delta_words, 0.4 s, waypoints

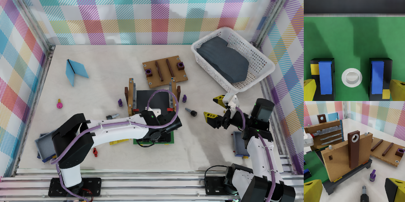R 218 776 420, -78 21 58, 59 -1 80, 69. L -3 896 356, 1 95 32, 100 -2 1, 82. Camera 967, -1 87 50, 100 1 0

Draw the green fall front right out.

R up 1 tipaway 0 open 1 L left 1 up 27 near 6 tipaway 1 ccw 1 tipleft 1 open 1
